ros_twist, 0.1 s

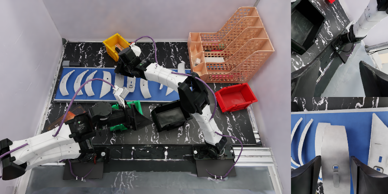R 414 150 127, 64 41 -64, 5 -86 -50, 45. L 89 26 237, 36 -90 -24, -51 -41 76, 65. Camera -203 36 946, 49 -2 -87, -2 -100 1

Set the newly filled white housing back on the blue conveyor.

right_twist: {linear: {x: 0.000, y: 0.005, z: -0.108}, angular: {x: -0.08, y: 0.06, z: -0.01}}
right_gripper: {position: 0.001}
left_twist: {linear: {x: -0.001, y: 0.013, z: -0.029}, angular: {x: 0.47, y: -0.20, z: -0.16}}
left_gripper: {position: 0.066}
